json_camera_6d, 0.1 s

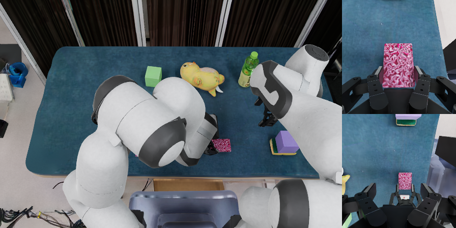R 318 0 1041, -20 49 85, 2 86 -50, 78. L 181 124 1195, 55 41 72, 1 86 -50, 52. Camera 1151, 0 -50 -87
{"right": {"position": [0.318, 0.000, 1.041], "rotation": [0.979, 0.088, 0.182, 0.015, 0.865, -0.502], "gripper": 0.078}, "left": {"position": [0.181, 0.124, 1.195], "rotation": [0.833, -0.288, -0.473, 0.013, 0.864, -0.504], "gripper": 0.052}}

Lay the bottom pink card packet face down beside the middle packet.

{"right": {"position": [0.332, 0.001, 1.044], "rotation": [0.989, 0.060, 0.136, 0.017, 0.864, -0.504], "gripper": 0.078}, "left": {"position": [0.186, 0.131, 1.208], "rotation": [0.825, -0.298, -0.480, 0.020, 0.864, -0.503], "gripper": 0.040}}
